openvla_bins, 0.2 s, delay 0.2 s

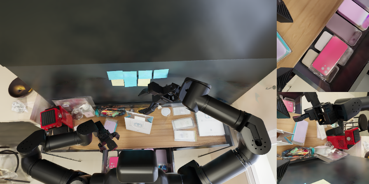R 6 68 925, -69 33 64, -1 -89 45, 87. L -186 359 1149, 15 51 85, -79 58 -21, 94. Camera 1255, -2 -45 -89

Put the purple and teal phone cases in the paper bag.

128 128 128 128 128 128 209 123 115 136 132 139 154 224
